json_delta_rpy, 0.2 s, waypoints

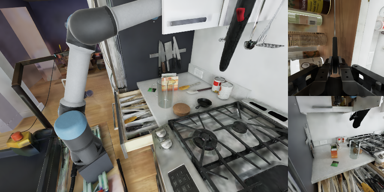R 846 -17 585, 82 -33 -48, -47 11 -88, 11. Camera 40 -488 553, 50 67 -55, 76 -65 -9

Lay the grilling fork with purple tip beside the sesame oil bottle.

{"arm": {"position": {"x": 8.4, "y": -9.0, "z": -4.1}, "rotation": {"roll": 0.1, "pitch": 0.2, "yaw": -0.1}, "grip": 0.00}}
